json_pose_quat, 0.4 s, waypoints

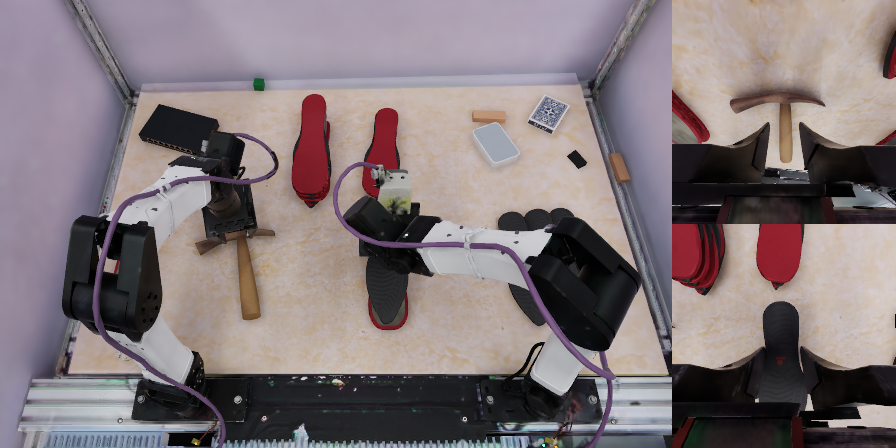R 296 -49 71, 72 0 -70, -1 -100 0, 57. L 311 248 65, 26 5 -96, 20 -98 0, 47. Camera -165 15 956, 49 3 -87, 1 -100 -3
{"right": {"position": [0.296, -0.049, 0.071], "rotation": [0.000, -0.922, 0.005, -0.388], "gripper": 0.057}, "left": {"position": [0.311, 0.248, 0.065], "rotation": [0.013, -0.986, -0.102, -0.133], "gripper": 0.047}}

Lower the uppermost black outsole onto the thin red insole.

{"right": {"position": [0.296, -0.053, 0.045], "rotation": [0.004, -0.922, 0.006, -0.386], "gripper": 0.030}, "left": {"position": [0.311, 0.246, 0.033], "rotation": [0.019, -0.986, -0.102, -0.128], "gripper": 0.045}}
